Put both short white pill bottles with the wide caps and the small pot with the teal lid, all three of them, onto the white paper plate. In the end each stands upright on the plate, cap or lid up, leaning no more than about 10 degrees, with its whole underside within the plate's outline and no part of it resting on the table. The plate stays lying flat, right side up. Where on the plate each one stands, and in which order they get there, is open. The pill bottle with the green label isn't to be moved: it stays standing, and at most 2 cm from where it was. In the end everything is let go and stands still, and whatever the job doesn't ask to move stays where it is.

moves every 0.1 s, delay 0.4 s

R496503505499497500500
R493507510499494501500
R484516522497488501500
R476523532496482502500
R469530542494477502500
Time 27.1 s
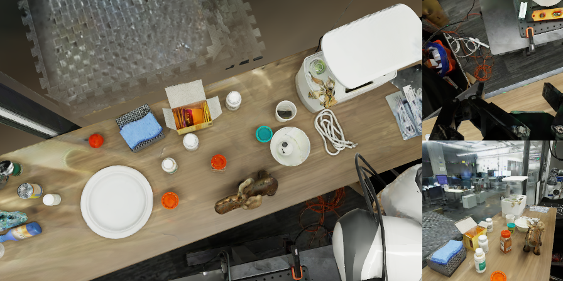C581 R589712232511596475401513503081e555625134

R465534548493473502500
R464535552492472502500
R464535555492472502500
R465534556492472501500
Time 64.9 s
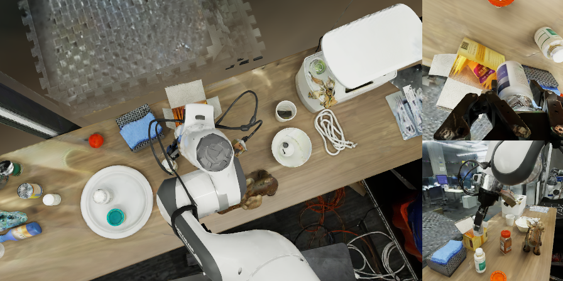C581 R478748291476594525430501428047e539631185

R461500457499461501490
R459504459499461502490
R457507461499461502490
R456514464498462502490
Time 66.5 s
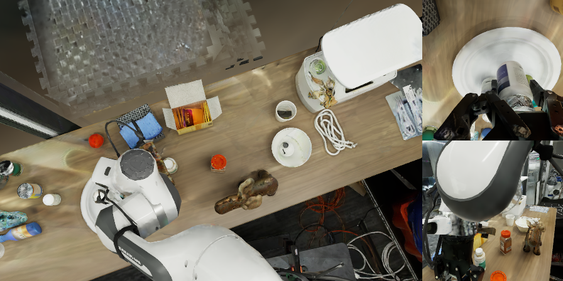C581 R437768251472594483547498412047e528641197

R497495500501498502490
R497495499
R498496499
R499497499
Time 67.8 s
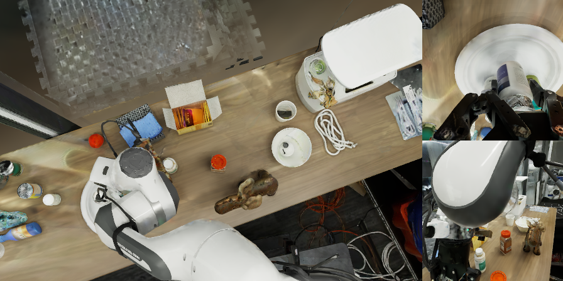C581 R434770252470594482550500413047e528643199

R501506499
R501512501
R500515502
R499518503
R499519505
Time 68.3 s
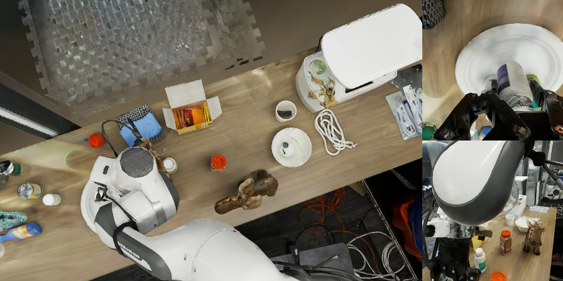C581 R434769252470594482550500413047e528643199

R498519505
R499516505
R498514506
R499511506501499499534
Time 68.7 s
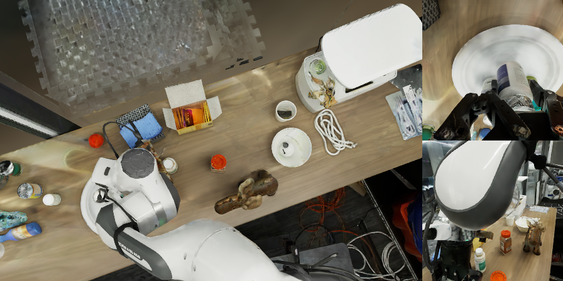C581 R435771251470594482550499413047e528643200

R499510506502499499534
R498509506502499499534
R498509506502499499527
R499501506501499499519
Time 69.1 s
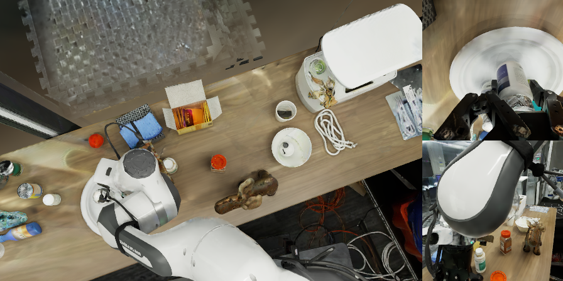C581 R435774250470593481550499413047e528644201

R499494506501499499511
R498474505
R499455505
R500441502
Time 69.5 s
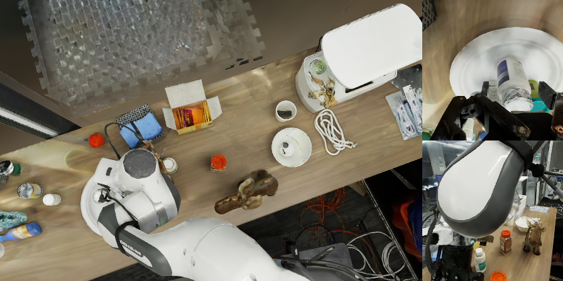C581 R435774251470593481550499413074e528644201

R501433500
R502444498
R503457497
R503476496498502499500
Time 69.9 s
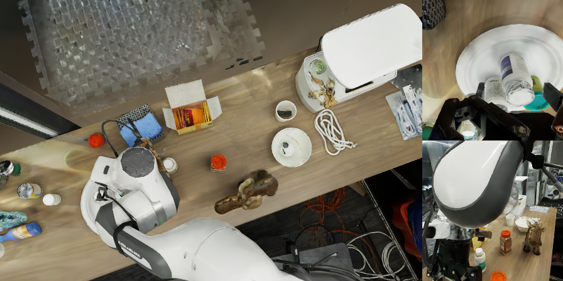C581 R434770252469594483550500413081e528643200

R502489497497502499500
R501496497497502499500
R501499497497502499500
R501499497497502499500
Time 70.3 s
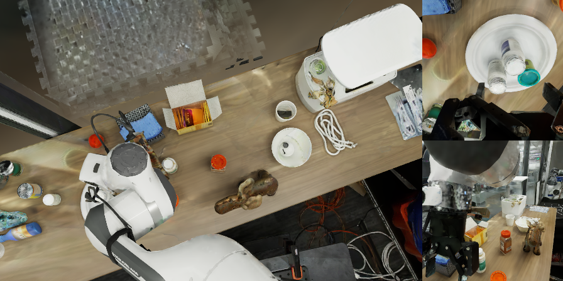C581 R434752253470594484552502414081e531636191

R500499497497502499500
R500499497497502499500
R499498499
R498498500
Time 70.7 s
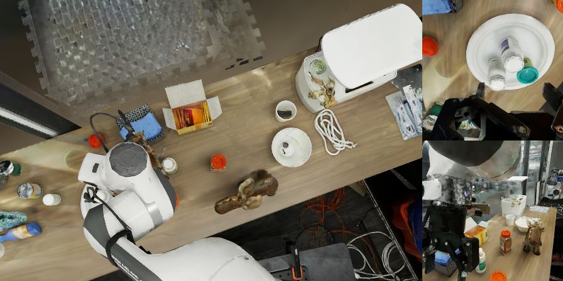C581 R434750253470594484552502414081e531636190

R498498501
R498499501
hold
hold
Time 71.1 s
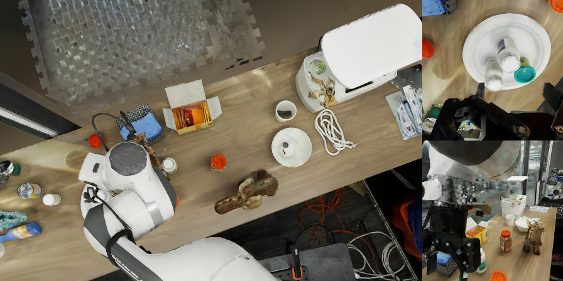C581 R435750252471594482550499413081e532636190

hold
hold
hold
hold
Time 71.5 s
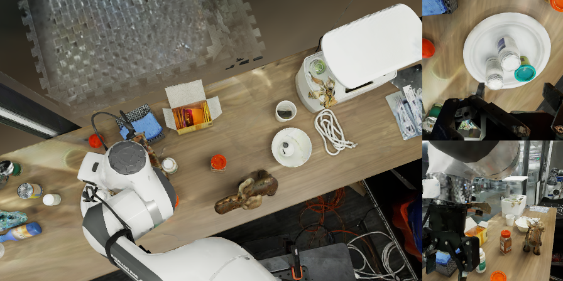C581 R434750252471594482550499413081e532636190

hold
hold
hold
hold
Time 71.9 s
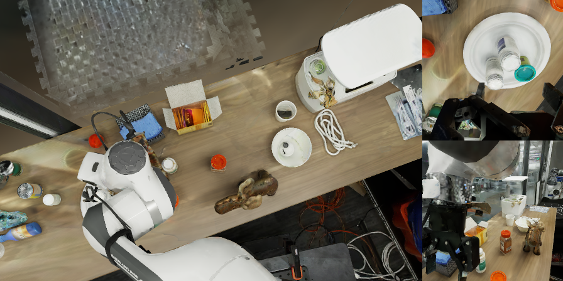C581 R434750252471594482550499413081e532636190

hold
hold
hold
hold
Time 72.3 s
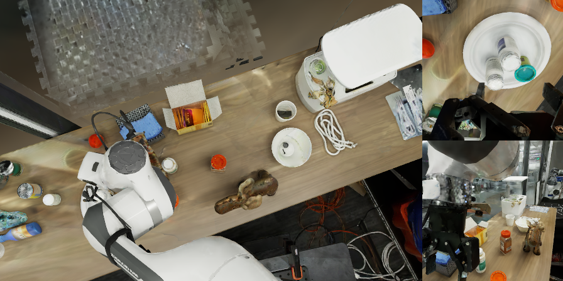C581 R434750252471594482550499413081e531636191

hold
hold
hold
hold
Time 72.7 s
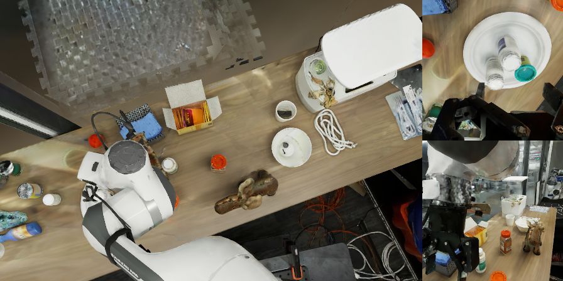C581 R434750252470594482550499413081e531636191

done
